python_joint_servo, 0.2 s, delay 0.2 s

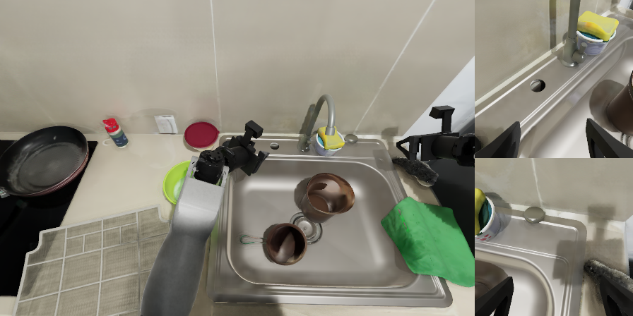R joints -28 -82 49 104 -86 -26 -12, 601 -462 177, 71 11 -70, 16 -99 0, 74. L joints 4 4 -14 -105 -15 41 41, 595 -12 144, 61 -65 -46, -73 -68 0, 55. Torso joints -96. Base. Head 0 54. Camera 160 60 712, 58 -1 -81, 0 -100 1
right.servo_j([-0.493, -1.431, 0.854, 1.811, -1.509, -0.448, -0.214])
right.gripper.move(0.074)
left.servo_j([0.068, 0.063, -0.247, -1.838, -0.254, 0.709, 0.717])
left.gripper.move(0.055)
torso.move(-0.096)
base.move(0.000, 0.000, 0.000)
head.move(0.000, 0.944)

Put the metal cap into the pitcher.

right.servo_j([-0.485, -1.382, 0.860, 1.788, -1.468, -0.387, -0.238])
right.gripper.move(0.069)
head.move(0.000, 0.943)
